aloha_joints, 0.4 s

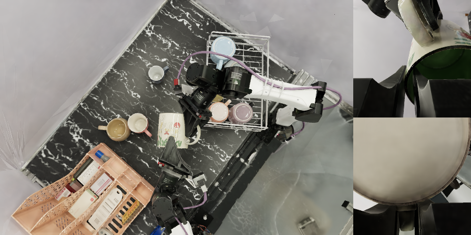R joints 25 97 98 -50 -53 75, 282 4 316, 1 89 -46, -45 -41 -79, 14. L joints -22 69 43 35 53 81, 302 58 334, 26 -96 11, 1 -11 -99, 6. Camera 278 68 1057, 9 -10 -99, -78 -62 0
[-0.375, 1.199, 0.751, 0.617, 0.923, 1.416, 0.07, 0.438, 1.696, 1.712, -0.872, -0.922, 1.301, 0.15]

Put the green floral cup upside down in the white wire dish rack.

[-0.346, 1.155, 0.715, 0.601, 0.966, 1.385, 0.36, 0.389, 1.725, 1.776, -0.961, -0.952, 1.215, 0.01]
